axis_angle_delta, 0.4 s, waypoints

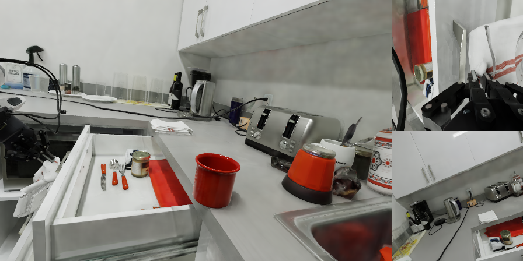R 509 196 -78, 46 -54 -70, -49 51 -71, 13. Camera 128 -400 222, 92 31 -23, 35 -92 16

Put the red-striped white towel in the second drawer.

position: 0.0 -0.4 -1.0; rotation: 0.74 -0.54 0.41 2.1; gripper: 0.0
